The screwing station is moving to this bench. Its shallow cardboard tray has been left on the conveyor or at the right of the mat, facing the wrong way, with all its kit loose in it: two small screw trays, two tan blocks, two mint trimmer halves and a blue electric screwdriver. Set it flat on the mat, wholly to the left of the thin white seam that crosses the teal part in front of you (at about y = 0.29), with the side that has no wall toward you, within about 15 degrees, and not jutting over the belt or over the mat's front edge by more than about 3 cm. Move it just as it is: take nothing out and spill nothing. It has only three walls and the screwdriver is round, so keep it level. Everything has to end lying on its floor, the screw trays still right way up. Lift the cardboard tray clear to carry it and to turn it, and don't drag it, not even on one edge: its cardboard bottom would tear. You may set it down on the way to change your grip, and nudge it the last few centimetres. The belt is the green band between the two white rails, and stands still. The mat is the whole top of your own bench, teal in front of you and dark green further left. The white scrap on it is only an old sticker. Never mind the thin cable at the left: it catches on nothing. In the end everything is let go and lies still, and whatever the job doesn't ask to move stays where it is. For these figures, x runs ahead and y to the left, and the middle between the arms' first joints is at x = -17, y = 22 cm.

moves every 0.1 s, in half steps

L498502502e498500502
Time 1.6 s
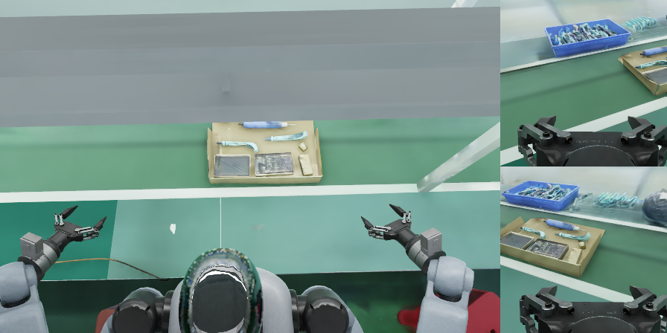C568 R601759320466558574591501541103e598732180 L380759317528558576593505463104e384734178

L492504508500500506500e492498506
L485508519501502512500e483496513
L479512527501504518500e475496521
L472516538499504524500e467494528
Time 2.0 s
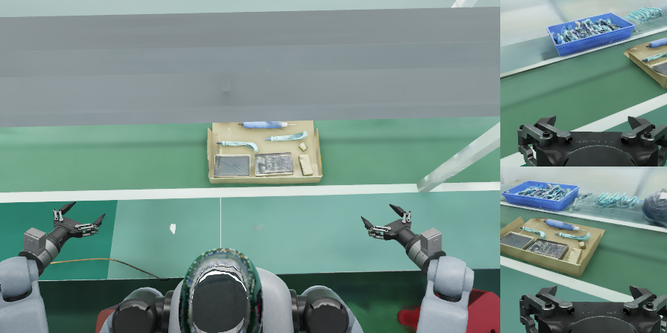C568 R601759320466558574591501541103e598732180 L377762321522561576591514462104e381733181

L467514548502506530500e460492536
L463510558504508534500e456490542
L460508566504510540500e453488549
L462502578506512544500e449484557
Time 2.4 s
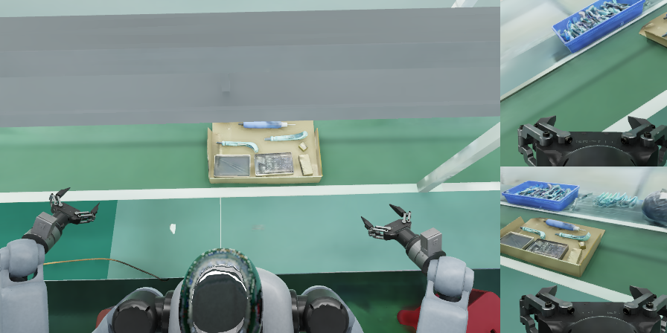C568 R601759320466558574591501541103e598732180 L369765333510563577581539457104e372730191

L469492588509514548500e447482563
L475484597511518551500e448478571
L488470609515522553500e448474579
L500460616517526555500e451472585
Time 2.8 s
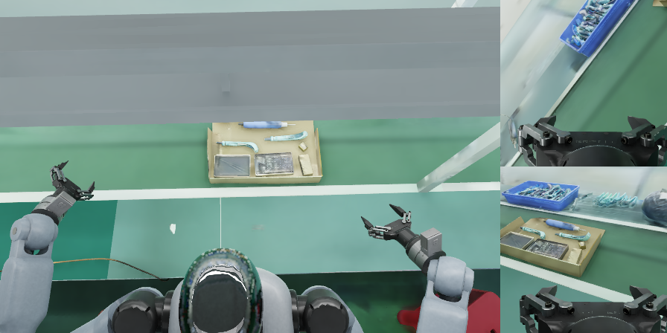C568 R601759320466558574591501541103e598732180 L365763353497557582553570453104e361726206

L519450623519530559500e455468593
L543442628523534561500e459464598
L571436626525540561500e465462602
L599434623527544559500e474458608
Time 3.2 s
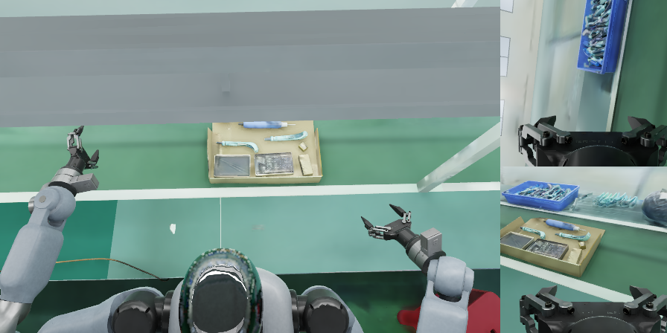C568 R601759320466558574591501541103e598732180 L373752379498540592504592460104e353718226

L626434615527548559500e480454611
L654444600527554561500e488452615
L679458582527558561500e498450614
L698476561525562557500e508448616
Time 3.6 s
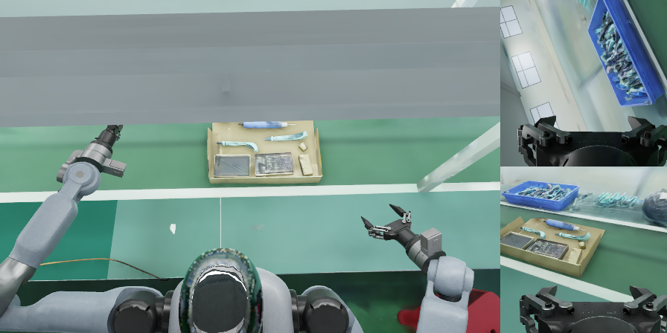C568 R601759320466558574591501541103e598732180 L403743399523524594452587489104e352708250

L710488537525566557500e518444613
L709504515523568557500e526444611
L708534487517570555500e536446608
L696552465515570555500e544446604
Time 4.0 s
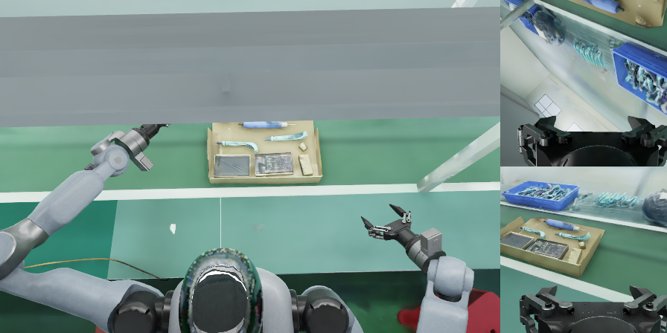C568 R601759320466558574591501541103e598732180 L444744402558527577427559534104e358697272

L677574446513570555500e551446599
L655590432509568554500e559448593
L626602421507566554500e565450587
L598610417505564554500e568452578
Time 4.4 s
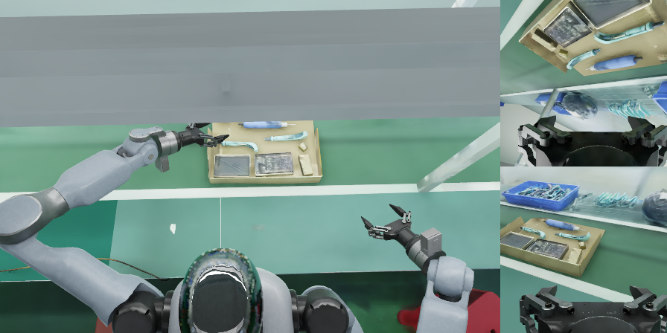C568 R601759320466558574591501541103e598732180 L473761390574550545437527573104e370686291

L566612418503560554500e572456570
L536610422501556554500e574458564
L512604429499550552500e575460556
L493594438499546550500e573464548
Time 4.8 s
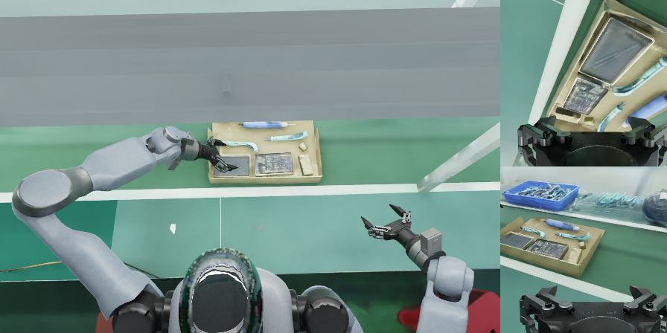C568 R601759320466558574591501541103e598732180 L481781376562576517465507593104e385678304

L477582449501542548500e570470540
L466570462500536544500e566472534
L460558470500530540500e564476529
L457548480500526538500e557480525
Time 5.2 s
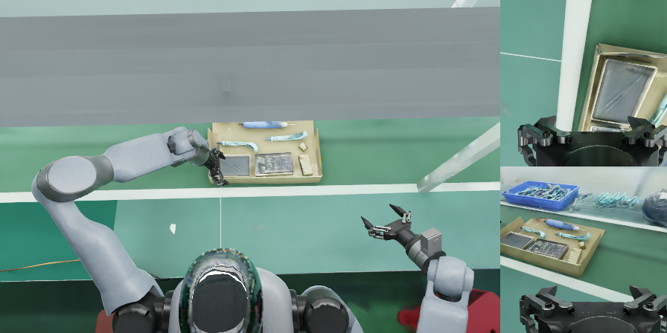C568 R601759320466558574591501541103e598732180 L476794369538592504489500599104e398673311

L459536486500524534500e551484519
L464526494502518528500e543488516
L470518498501514522500e535490510
L478512499501510516500e524492507
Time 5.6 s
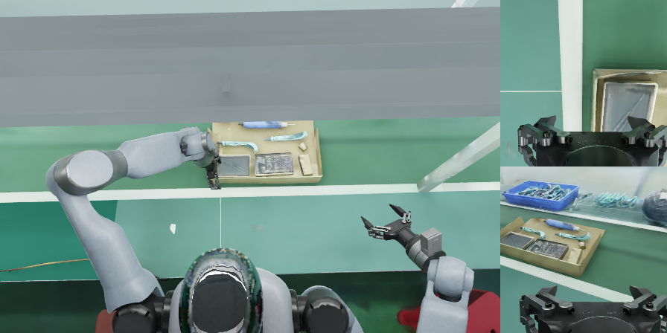C568 R601759320466558574591501541103e598732180 L471798367521598501502499600104e406670314

L486506501500506508500e514496503
L492502500e506498502
L496500502
hold
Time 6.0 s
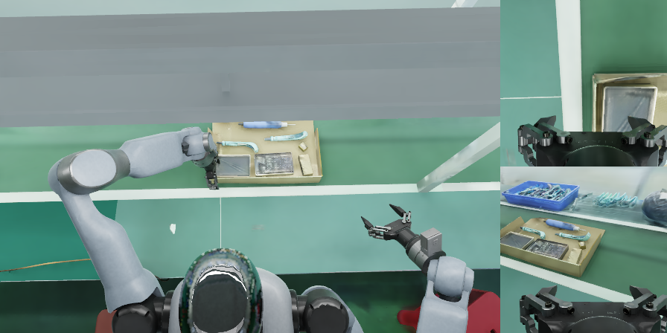C568 R601759320466558574591501541103e599732180 L469799367519598501504499600104e407670314

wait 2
R498500502e502500502
R493502510500496500500e513498509
R483502521498492500500e525494523
R474502531498488500500e538492534
R466506540498484500500e546488544
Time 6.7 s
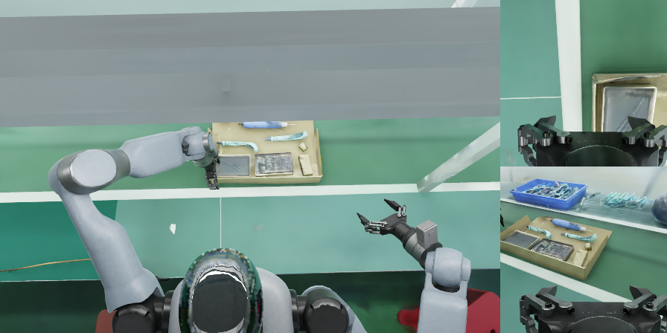C568 R596760325461559571588501548103e604731185 L469799367519598501504499600104e407670314

R458508546496480500500e555484557
R451510551494478500500e562480569
R441512555494476498500e564476581
R435516556492474498500e563470591
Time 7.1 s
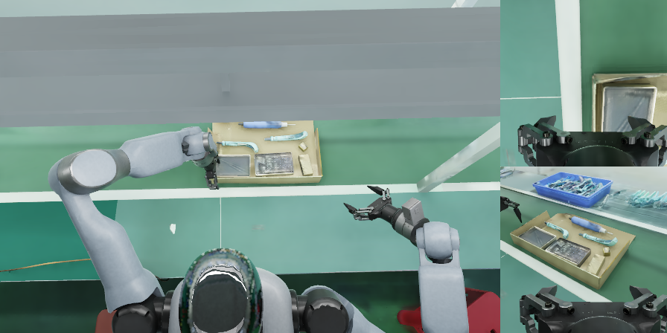C568 R585762335450562561579503562103e617726200 L469799367519598501504499600104e407670314

R427518556492472496500e562464603
R423522556492472494500e556460615
R417526551490470493500e549454626
R414528547487468489500e539448636
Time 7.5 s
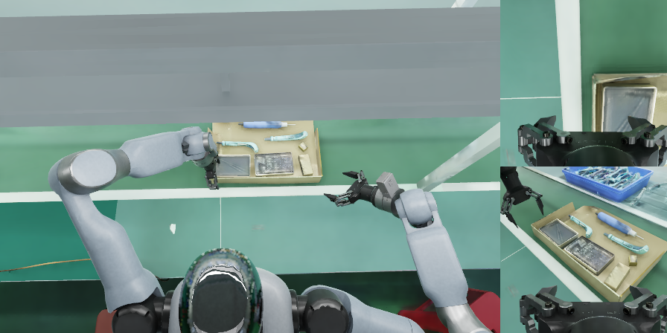C568 R568767346442568544564505577103e627718224 L469799367519598501504499600104e407670314

R412532543487468487500e528442643
R414536539487470485500e514438645
R418544531487470481500e498436646
R419546526487470479500e484432649
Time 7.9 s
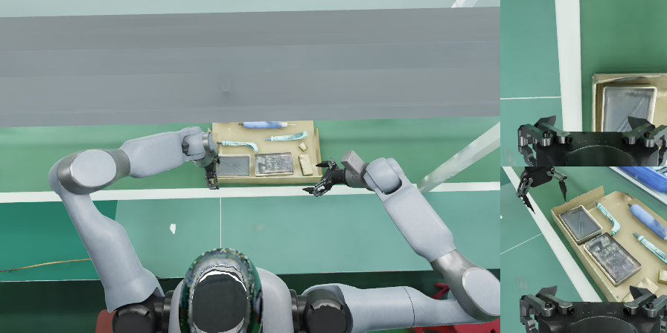C568 R549774353443578524546506589103e629705254 L469799367519598501504499600104e407670314

R429544522489470477500e468426644
R435542522491472474500e453430639
R441544517490474472500e439432631
R447544515492474472500e427432622
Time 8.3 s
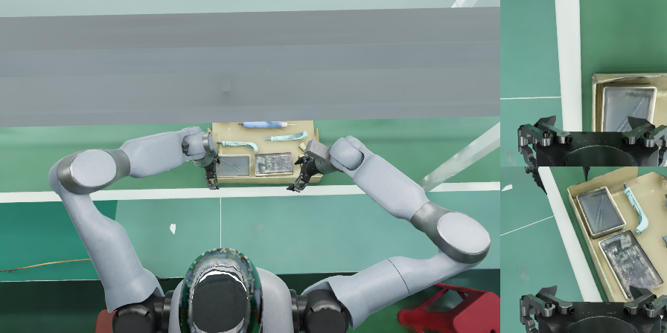C568 R534783357454589507527506596103e619691281 L469799367519598501504499600104e407670314

R457544514494476470500e418436611
R465540516496478470500e411440599
R469536516498478470500e407444587
R475532517500480472500e404450573
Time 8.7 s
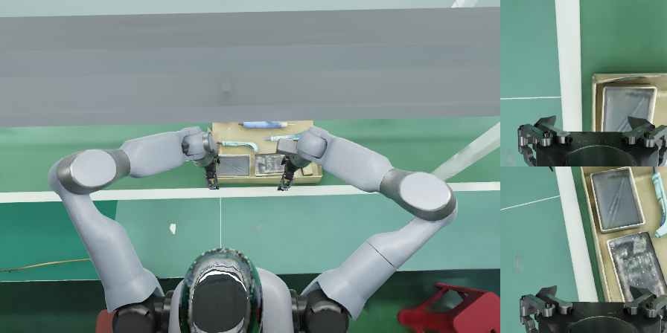C568 R525792359473596499512505599103e601679301 L469799367519598501504499600104e407670314

R479528517503482474500e405456561
R485522517503484476500e409460551
R487518517503486478500e414468541
R489514519505488480500e424474532
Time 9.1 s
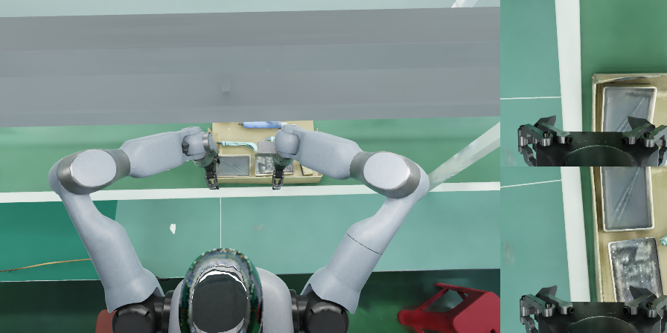C568 R520797361490599498501502600103e583672311 L469799367519598501504499600104e407670314

R493512516505490484500e433478524
R495508514503492486500e447484517
R497504512503494490500e461490512
R498502508502496494500e478494505
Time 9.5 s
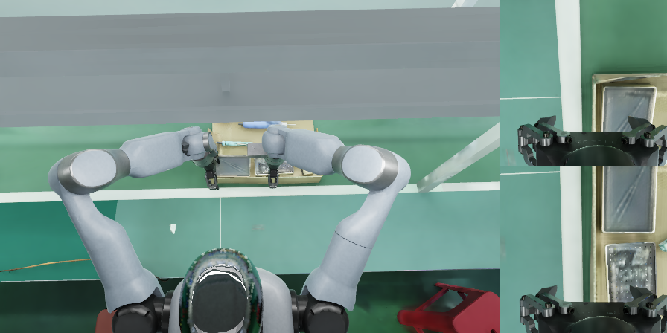C568 R518799363498600500496500600103e573669315 L469799367519598501504499600104e407670314

R502502504e492496502
hold
hold
hold
hold
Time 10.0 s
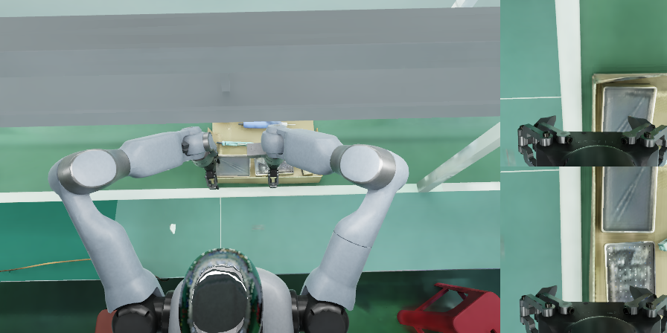C568 R519799363499600500495500600103e572669315 L469799367519598501504499600104e407670314

R500510500500500500460 L500512502500500500460
R498522500500500500460 L498522504500500500460
R498530498498502500460e469498512 L496530504498500500460
R496530496498502500460e460494510 L494528504498500500460
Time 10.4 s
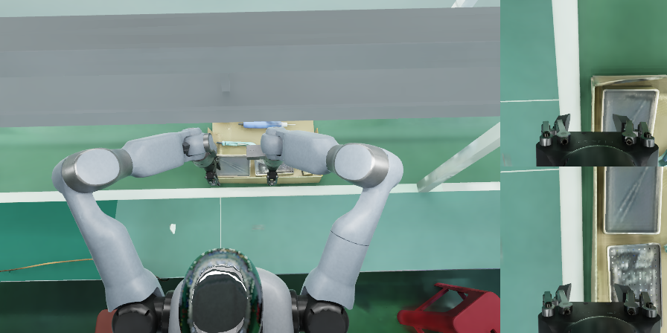C568 R518803362499600499496501600058e569670317 L469803368519598500504499600058e408672316

R502524502502500498460 L496528504500500500460
R500526502500500500469 L498530502500500500469
R500530498500500500484 L500530500500500500484
R500530500500500500494e477508511 L500530500500500500495
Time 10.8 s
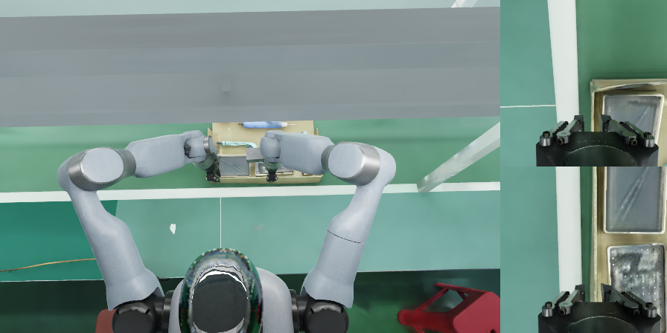C568 R518809363499600499496501600022e566671319 L469808369519598500504499600021e409676318

R502528500e474506509 L502528500
R504528502 L502530500
R502528502 L500530500
R500530498 L500530500
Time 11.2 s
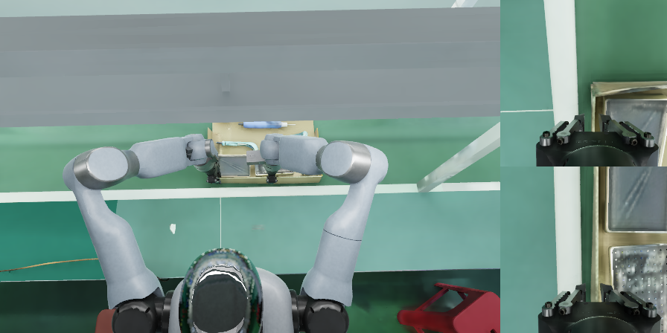C568 R518814363499600499496501600021e563673321 L469814369519598500504499600021e410679320

R500524500 L500522500
R500518500 L500516500
R498508502500500500480 L500510502500500500479
R500502500500500500480 L500506500500500500479
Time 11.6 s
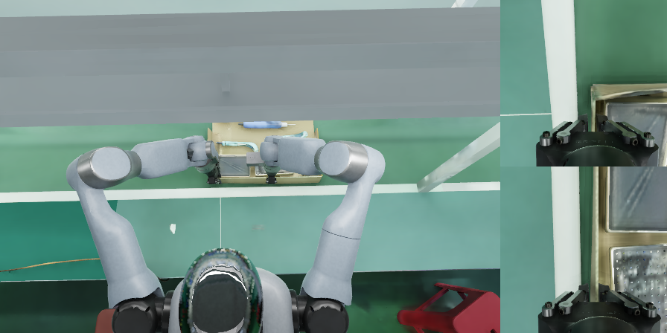C568 R518817363499600499496501600011e563676322 L469817369519598500504499600009e410681321

R500500500500500500488 L500502500500500500488
R500502496500500500493
R500502496500500500493
R500502496500500500493
R500490496 L500488500
